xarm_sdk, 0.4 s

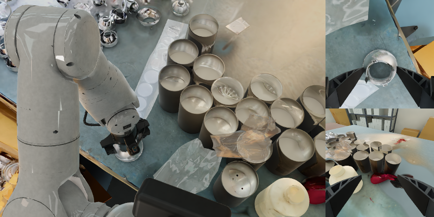R 255 -422 245, 76 29 -58, 36 -93 1, 89. L 272 225 35, 0 0 -100, -76 65 0, 88. Camera -2 1 989, 41 16 -90, 36 -93 0
right.set_servo_cartesian([255.4, -421.7, 245.2, 179.4, -54.3, 21.8])
right.set_gripper_position(844)
left.set_servo_cartesian([271.8, 224.8, 34.9, 179.8, -0.1, -130.8])
left.set_gripper_position(837)

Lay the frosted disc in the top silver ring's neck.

left.set_servo_cartesian([272.3, 224.6, 62.3, 180.0, -0.1, -130.7])
left.set_gripper_position(850)
